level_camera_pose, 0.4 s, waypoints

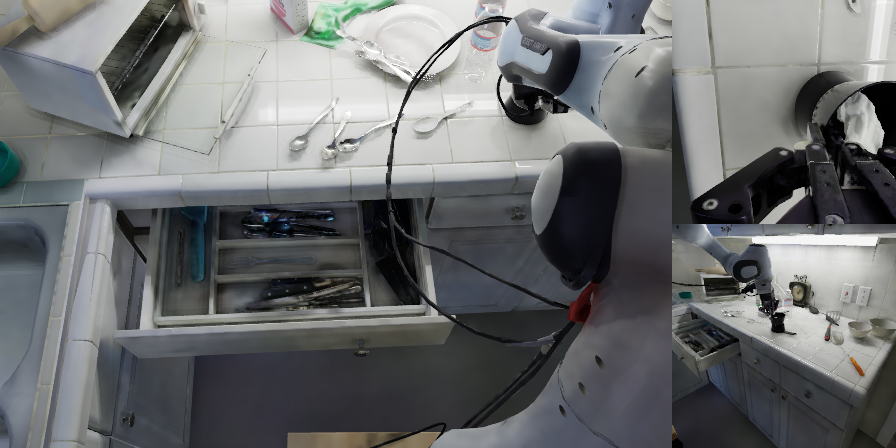R 368 863 699, -1 98 22, -5 -22 97, 4. Camera 1165, -1 89 46, 100 1 0
R592716425499598522495478597004

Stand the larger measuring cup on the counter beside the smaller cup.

R599712422499598520495480598000
